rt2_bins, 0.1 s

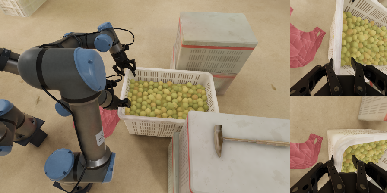R 574 -114 283, -3 -48 -88, 52 -76 39, 56. L 377 -224 289, 46 -14 -88, 52 -76 39, 56. Camera 42 -585 1073, 48 32 -82, 56 -83 0

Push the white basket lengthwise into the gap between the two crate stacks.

0 127 130 128 128 128 128 91 128 128 128 128 128 128 91
